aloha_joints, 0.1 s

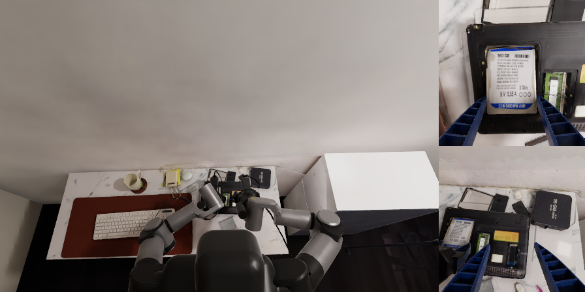R joints -47 -53 62 -126 -23 80 -13, 396 -131 171, 57 5 -82, 9 -100 0, 65. L joints -45 16 -51 -80 -154 -83 -145, 394 23 53, 25 -2 -97, -4 -100 1, 70. Camera 53 -17 1366, 46 0 -89, -3 -100 -2
[-0.785, 0.284, -0.890, -1.400, -2.681, -1.450, -2.536, 0.68, -0.817, -0.917, 1.088, -2.198, -0.401, 1.404, -0.232, 0.64]

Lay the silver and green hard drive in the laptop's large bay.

[-0.783, 0.281, -0.894, -1.391, -2.683, -1.445, -2.533, 0.51, -0.817, -0.917, 1.088, -2.198, -0.401, 1.404, -0.232, 0.62]
